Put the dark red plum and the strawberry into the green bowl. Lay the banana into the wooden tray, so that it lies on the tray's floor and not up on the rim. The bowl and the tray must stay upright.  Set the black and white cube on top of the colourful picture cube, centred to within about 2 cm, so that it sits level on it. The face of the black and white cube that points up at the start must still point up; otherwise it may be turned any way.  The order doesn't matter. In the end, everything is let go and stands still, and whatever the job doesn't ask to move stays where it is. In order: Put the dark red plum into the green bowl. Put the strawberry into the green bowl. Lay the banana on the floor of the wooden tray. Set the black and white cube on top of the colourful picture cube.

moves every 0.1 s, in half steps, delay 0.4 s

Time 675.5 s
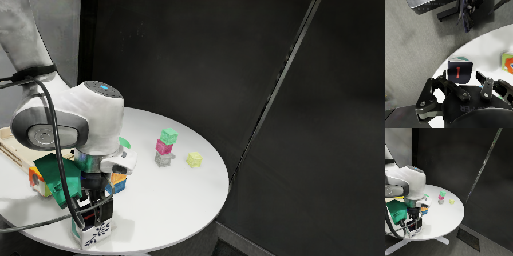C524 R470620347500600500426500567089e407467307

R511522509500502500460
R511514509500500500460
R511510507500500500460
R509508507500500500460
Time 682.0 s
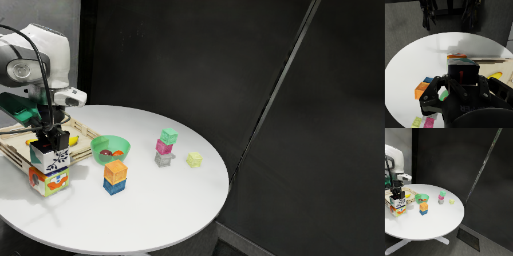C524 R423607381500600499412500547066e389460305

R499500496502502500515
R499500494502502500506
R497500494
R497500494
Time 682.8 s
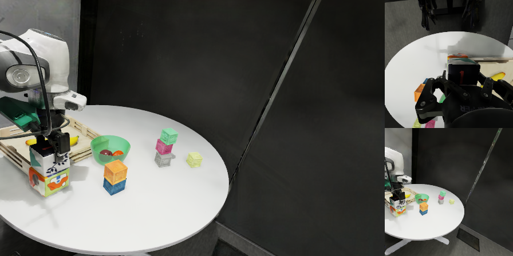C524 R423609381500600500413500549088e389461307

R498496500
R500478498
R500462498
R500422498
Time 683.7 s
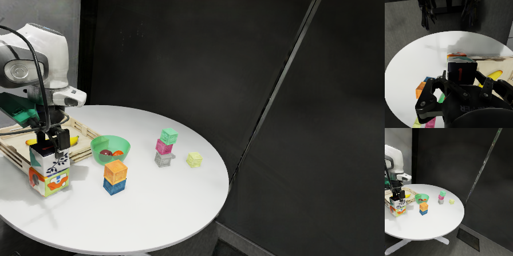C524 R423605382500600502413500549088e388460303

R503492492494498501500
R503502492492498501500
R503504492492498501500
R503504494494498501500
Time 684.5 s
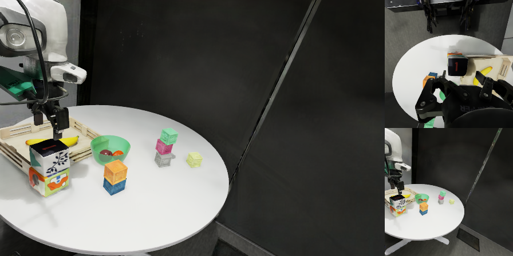C524 R422590381500600502413499549088e384456291

R503502506
R501504506
R499504504
R498502502
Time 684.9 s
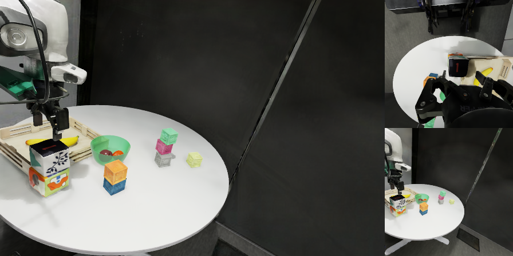C524 R423590380500600500413500548088e384456291

hold
hold
hold
hold
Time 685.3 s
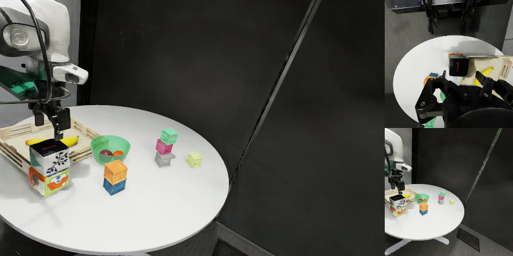C524 R423590381500600500413500549088e385456292

hold
hold
hold
hold
hold
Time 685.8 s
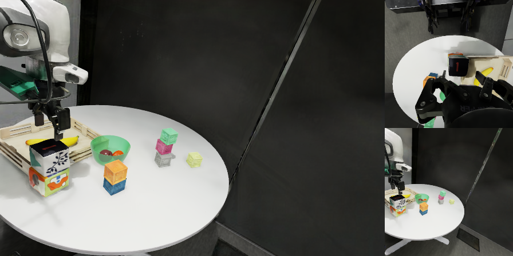C524 R423590381500600500412500548088e385456292

hold
hold
hold
hold
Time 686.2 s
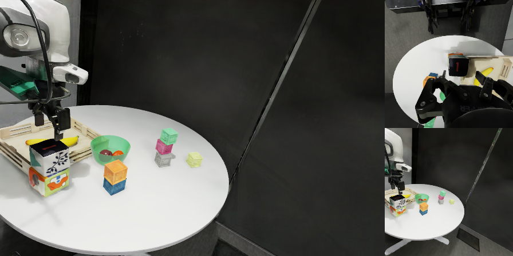C524 R423590381500600500412500548088e385456292

hold
hold
hold
hold
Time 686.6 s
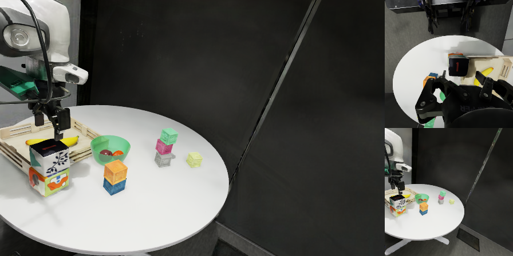C524 R423590381500600500412500548088e385456292

done
